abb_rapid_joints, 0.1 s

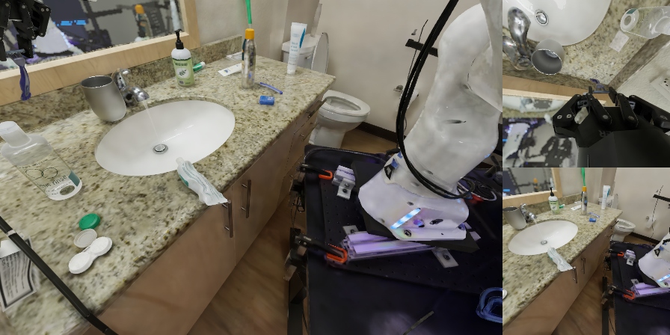R joints 2 35 -6 -80 22 138 -15, 821 -4 214, 43 18 -89, -2 98 19, 40. Camera 301 339 355, 9 -70 -71, -98 -17 5
MoveAbsJ [1.6,34.5,-5.5,-79.8,21.6,138.1,-15.2], vmax, fine, tool0;
g_MoveTo 40.1;

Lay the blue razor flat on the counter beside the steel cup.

MoveAbsJ [-5.4,32.5,6.1,-91.5,32.1,153.2,-43.6], vmax, fine, tool0;
g_MoveTo 0.5;
